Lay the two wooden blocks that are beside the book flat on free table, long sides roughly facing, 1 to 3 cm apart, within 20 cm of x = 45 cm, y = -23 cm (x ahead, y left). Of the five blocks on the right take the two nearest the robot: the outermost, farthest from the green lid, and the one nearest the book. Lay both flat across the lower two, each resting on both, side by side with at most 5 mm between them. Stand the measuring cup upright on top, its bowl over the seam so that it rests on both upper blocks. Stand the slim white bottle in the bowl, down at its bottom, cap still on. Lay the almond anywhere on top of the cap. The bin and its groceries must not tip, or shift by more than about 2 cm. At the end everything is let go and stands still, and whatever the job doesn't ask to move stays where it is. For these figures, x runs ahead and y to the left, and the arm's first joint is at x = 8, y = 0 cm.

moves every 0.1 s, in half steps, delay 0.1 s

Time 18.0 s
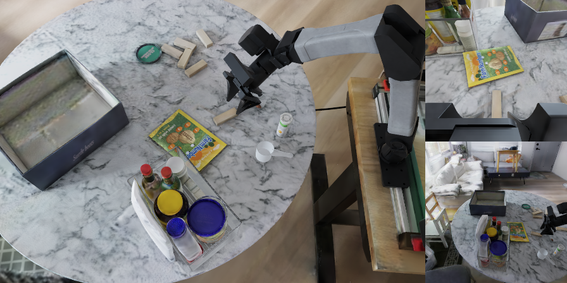C562 R513714388434566464450497587048

R485552500499504492500
R487548501500502491500
R487544501500502491500
R486540504501502493500
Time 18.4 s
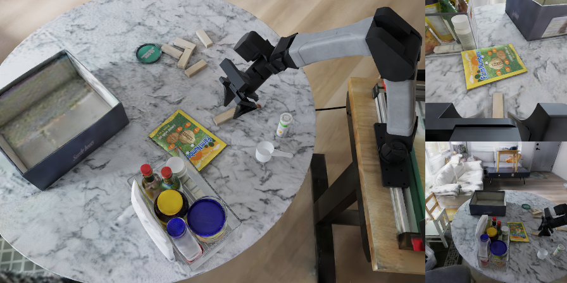C562 R511718386435566463450499587048

R483536506502504495500
R481532506502504495500
R484530507502504495500
R487526510
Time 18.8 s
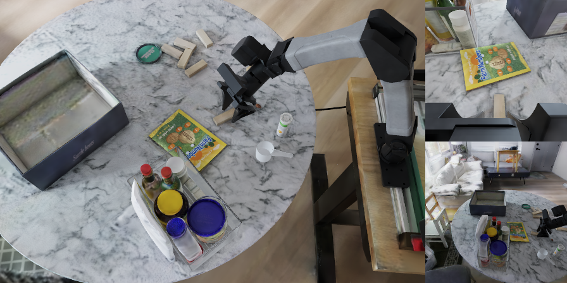C562 R510721385436567463450500587048

R487520515
R487518515
R487518515
R489518514
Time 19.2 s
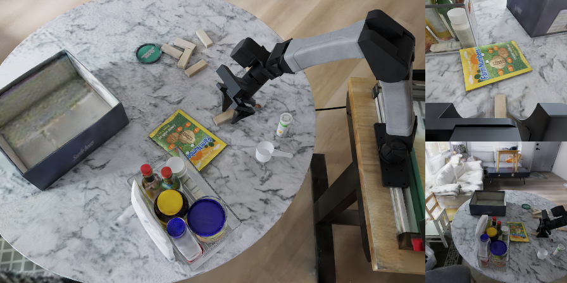C562 R510722385436567463450500587048

R494514511
R497508508
R495502504
hold
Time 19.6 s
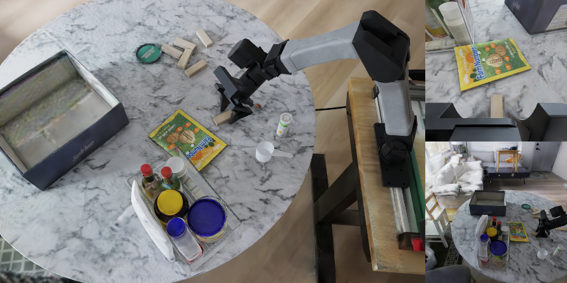C562 R509724386436568464451500587048

hold
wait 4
R500500500500500500495
R500500500500500500495
R500500500500500500491
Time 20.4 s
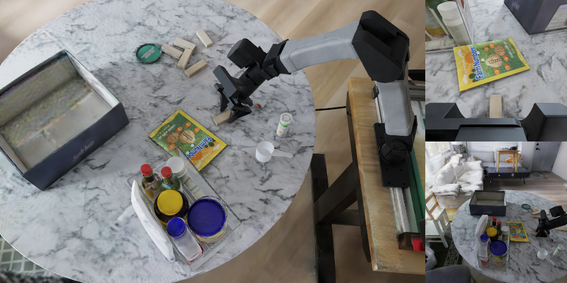C562 R508724386436568465451500587043

R500500500500500500491
R502500499500498500491
R500500500500500500491
R500500500500500500491
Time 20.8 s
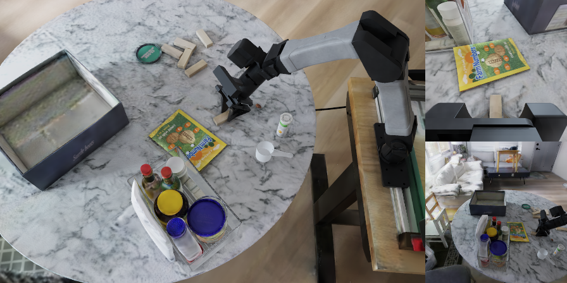C562 R508724386436568465451500587027

R500500500500500500491
R500500500500500500495
R500500500500500500491
R500500500500500500495
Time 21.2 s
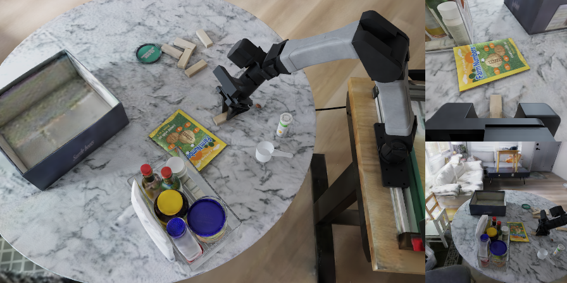C562 R508724386436568465451500587021

R500500500500500500495
R496480502502500505495
R493460503504500509505
R495440502506498513500
R495418502507498516500
R512410525507498516500
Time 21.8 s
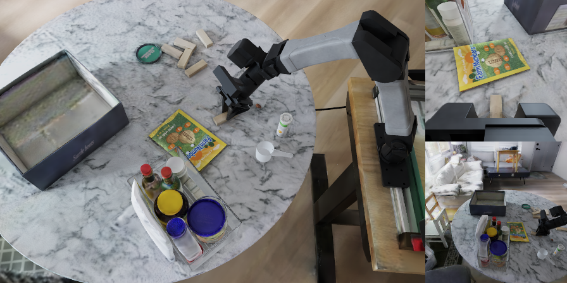C562 R509723386436568465451500587021

R528408547509496516500
R530422552508494514500
R536438565508494514500
R542448564508490514500
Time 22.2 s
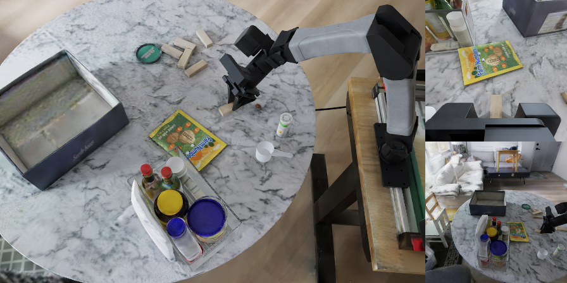C562 R513716392436569465452499587021

R544452563508488514500
R544454568509488516500
R542456569510488517500
R542462564509488516500
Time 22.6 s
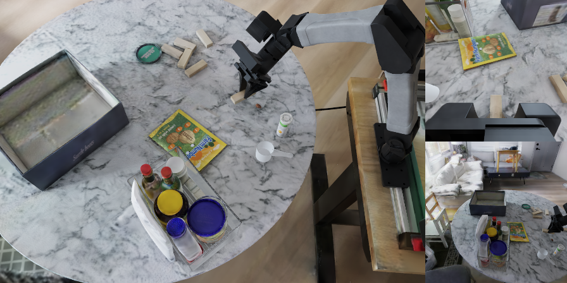C562 R523715402438569464450500587021

R543470566510488513500
R544476568510488513500
R543486566509488511500
R547504564506488508500
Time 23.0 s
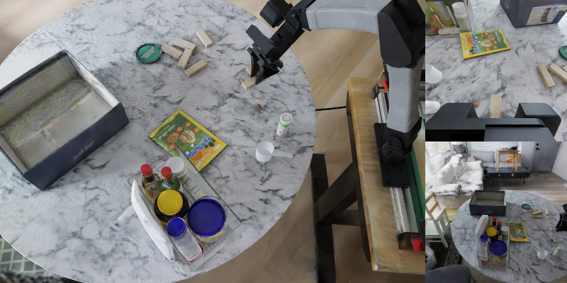C562 R531712412437569464448498585021

R548512562505488506500
R542512558506488508500
R527506545507490510500
R513512529506490508500
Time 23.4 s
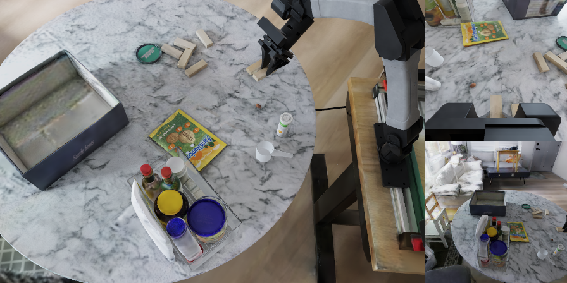C562 R540715421439570462446499584021

R505520515501492506500
R504526509497494503500
R506526508
R507518510496498502500
